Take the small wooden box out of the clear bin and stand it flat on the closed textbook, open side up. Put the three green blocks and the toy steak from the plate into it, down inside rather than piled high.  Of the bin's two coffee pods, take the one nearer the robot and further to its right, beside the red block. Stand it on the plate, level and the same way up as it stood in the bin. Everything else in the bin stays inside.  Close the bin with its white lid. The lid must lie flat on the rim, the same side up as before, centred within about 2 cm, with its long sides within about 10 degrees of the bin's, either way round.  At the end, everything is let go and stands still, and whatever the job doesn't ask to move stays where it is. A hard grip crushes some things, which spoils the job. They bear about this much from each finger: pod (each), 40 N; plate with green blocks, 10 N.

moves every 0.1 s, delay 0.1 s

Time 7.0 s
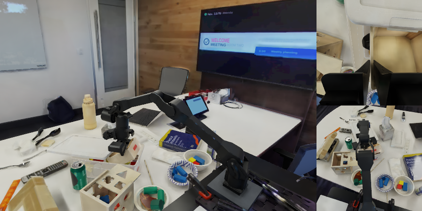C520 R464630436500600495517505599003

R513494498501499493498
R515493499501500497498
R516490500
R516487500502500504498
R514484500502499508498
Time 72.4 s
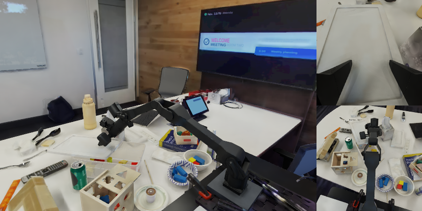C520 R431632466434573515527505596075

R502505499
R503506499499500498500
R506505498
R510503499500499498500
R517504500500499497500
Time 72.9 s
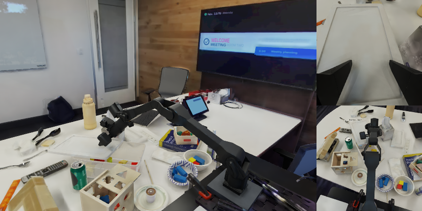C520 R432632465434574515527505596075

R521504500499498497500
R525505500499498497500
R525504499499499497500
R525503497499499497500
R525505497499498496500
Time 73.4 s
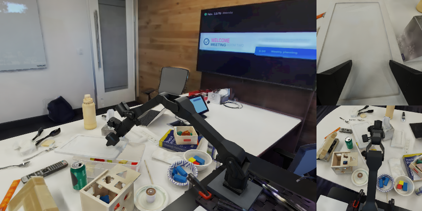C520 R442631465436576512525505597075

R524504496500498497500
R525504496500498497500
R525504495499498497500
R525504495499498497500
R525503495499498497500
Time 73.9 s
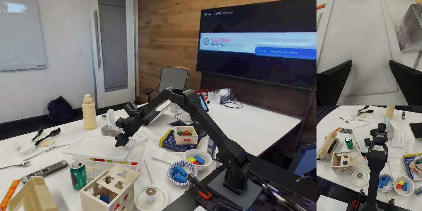C520 R454631464439579510522504598075

R524503495499498497500
R524503494499498497500
R524503495499498497500
R524503495499498497500
R525503495499498497500
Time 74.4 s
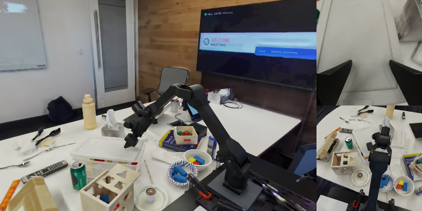C520 R466631462442581507518504598075

R524502494
R524501495500499498500
R519498497500498499500
R517498497500498499500
R507490499
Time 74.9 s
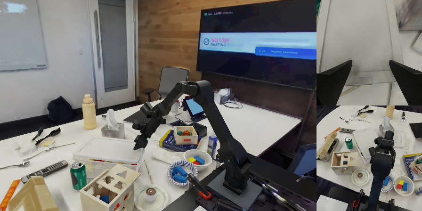C520 R478632459445584505516505599075

R500482500
R483483506500501501500
R471489511499502502500
R453495517498503503500
R442500521498504504500
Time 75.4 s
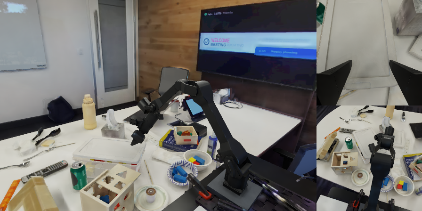C520 R471627462445583504517506598075

R444501520498504504500
R453501517498504504500
R468500513498503503500
R478499509
R487499505
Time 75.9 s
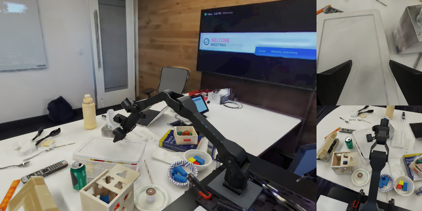C520 R448629470441581505523511597075

R491499503500501501500
R496500501
R498499500
hold
hold
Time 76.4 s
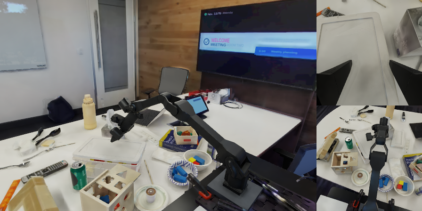C520 R446630471441580505524511596075

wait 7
R496506502500500502500
R494511504501501503500
R495511502
R497509500
R499507499
R499505500
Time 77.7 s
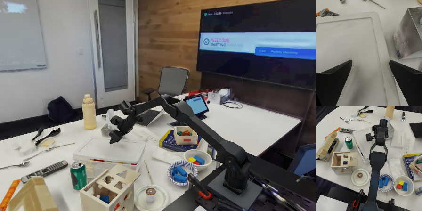C520 R444633472438578507524511596075

R500506495499500501500
R501506490
R501503487
R501502485499501499500
R501502485
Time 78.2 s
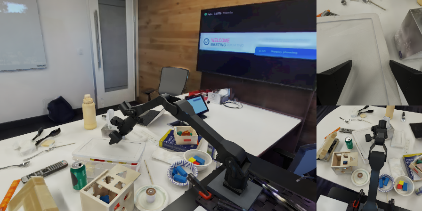C520 R444633470437577508525510596075

R502503485
R502504488502500499500
R501506490504500498500
R501506495505500498500
R501506497504500498500
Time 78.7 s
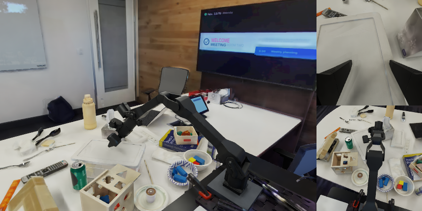C520 R444633465438578512526506596075

R501505498
R501504498
R501503499
R501504498
R501503499
R501503499
R501503499
R500502499
R501491499
R502482498
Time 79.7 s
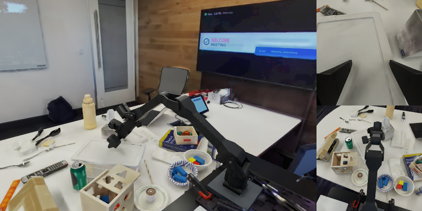C520 R444633464439578514526503597075

R512475497500501501500
R521471497501502502500
R541481494502504503500
R556491492502505504500
R564496490502507505500
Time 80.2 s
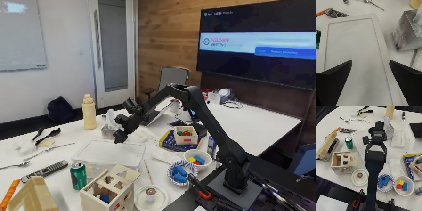C520 R456625461439577516529503596075

R565495490503508505500
R565494489504508505500
R565494490503509505500
R565495491503510505500
R564495490503511505500
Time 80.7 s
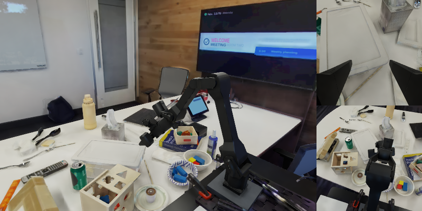C520 R489622455436572528542503591075

R553495492503510504500
R543494494503509503500
R528495496503506502500
R519497497502504501500
R510496500501502501500
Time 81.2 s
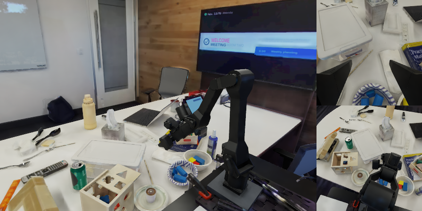C520 R512621451438567540555502583075

R507497501501502501500
R503497502
R501498500
R499496502
R499497502
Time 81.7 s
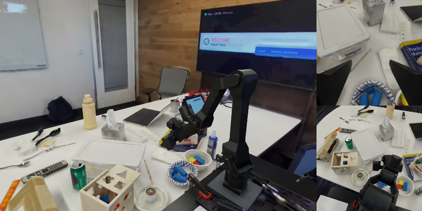C520 R514620451438567541557502582075

R499498502
R500497502
R500498501
hold
hold
hold
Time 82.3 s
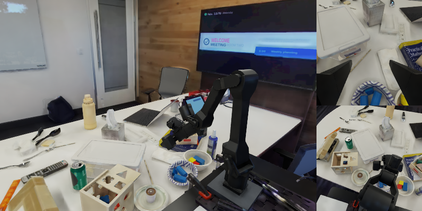C520 R514620451438566542557501582075

hold
hold
hold
hold
hold
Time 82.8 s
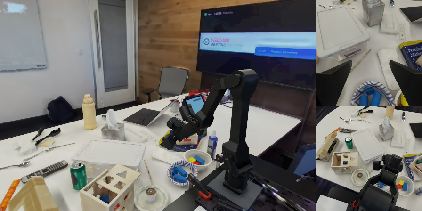C520 R514620451438566542557501582075

hold
hold
hold
hold
hold
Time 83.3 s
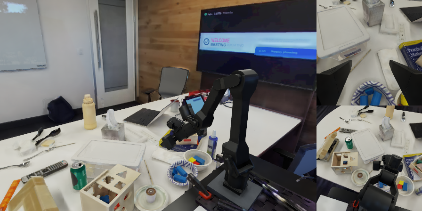C520 R514620451438566542557501582075

done
